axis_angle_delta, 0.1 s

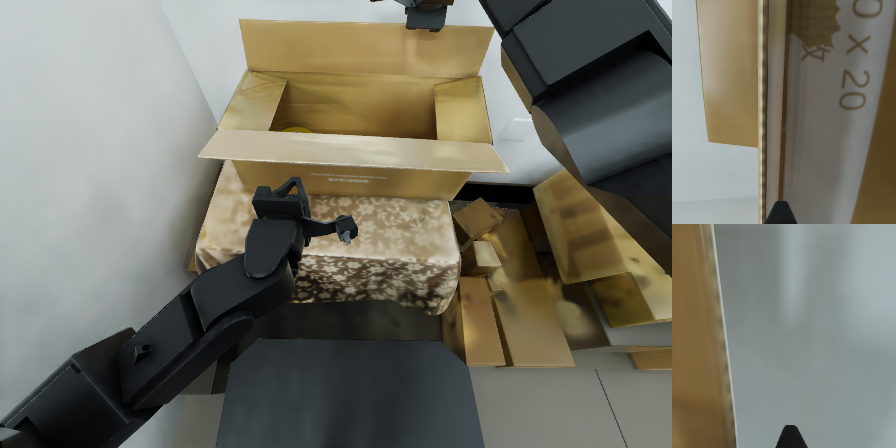R 846 -127 310, 76 -4 -65, 65 -5 76, 0. L 489 99 224, 98 -9 -16, -16 -3 -99, 0. Base. Camera 214 26 574, 49 1 -87, 1 -100 -1

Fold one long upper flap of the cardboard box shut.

right position: -0.8 0.0 -1.2; rotation: -0.49 0.82 -0.29 3.3
left position: 0.3 -0.2 -3.2; rotation: 0.63 0.75 -0.20 2.0
base: 0.0 0.0 0.0
